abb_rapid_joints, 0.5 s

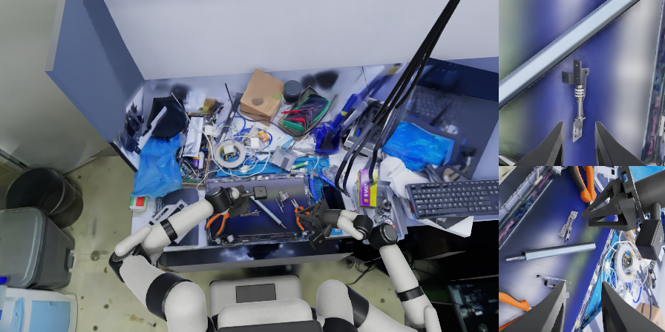R joints 47 69 50 -142 9 -39 -56, 306 -146 187, 24 79 -57, 57 36 74, 25. L joints -39 39 -60 -113 6 55 -52, 376 26 66, -10 -35 -93, -98 -9 14, 22. Camera 53 25 1246, 38 -2 -92, -6 -100 -1
T_ROB_R: MoveAbsJ [47.5,69.0,50.3,-141.7,8.8,-38.5,-56.0], vmax, fine, tool0;
T_ROB_R: g_MoveTo 25.2;
T_ROB_L: MoveAbsJ [-38.9,38.9,-60.3,-112.9,6.1,55.5,-51.9], vmax, fine, tool0;
T_ROB_L: g_MoveTo 22.1;

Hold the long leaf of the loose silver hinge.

T_ROB_R: MoveAbsJ [44.8,66.0,41.6,-139.6,6.6,-37.5,-53.9], vmax, fine, tool0;
T_ROB_R: g_MoveTo 19.4;
T_ROB_L: MoveAbsJ [-38.3,38.3,-60.9,-111.9,5.2,55.1,-51.3], vmax, fine, tool0;
T_ROB_L: g_MoveTo 21.7;
